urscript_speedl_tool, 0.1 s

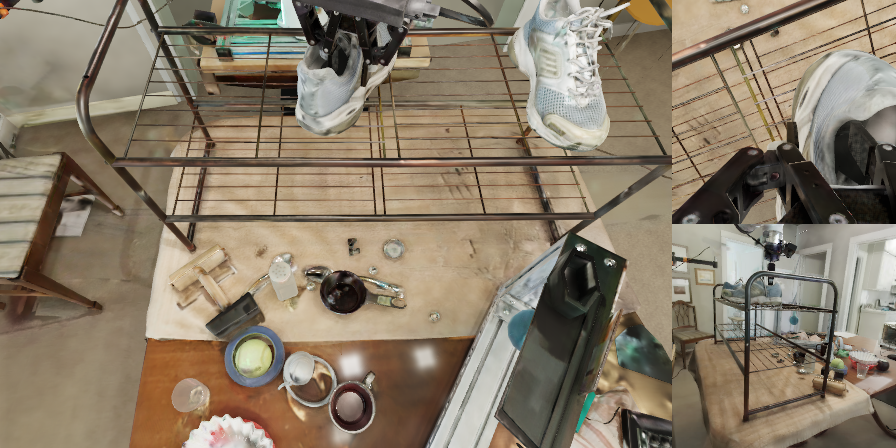R 18 341 404, -1 100 2, -93 -1 36, 43. Camera 739, 0 89 45, 100 0 0

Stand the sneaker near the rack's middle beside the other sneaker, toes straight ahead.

speedl(in_tool([0.000, -0.004, 0.007, 0.00, 0.00, 0.00]), a=5)
rq_move(145)
